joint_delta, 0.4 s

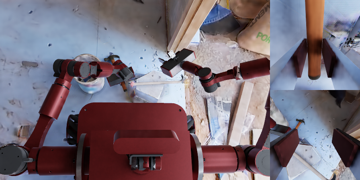R joints 6 70 -37 -113 -159 -43 -85, 504 -166 364, 56 44 -71, 63 -78 1, 53. L joints 4 109 65 -60 -141 33 -73, 454 54 59, -4 -10 -99, 38 -92 8, 23. Camera 21 61 1479, 26 -6 -96, -1 -100 6

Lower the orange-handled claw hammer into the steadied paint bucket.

R494496507499512496491501 L315539517347487466409477
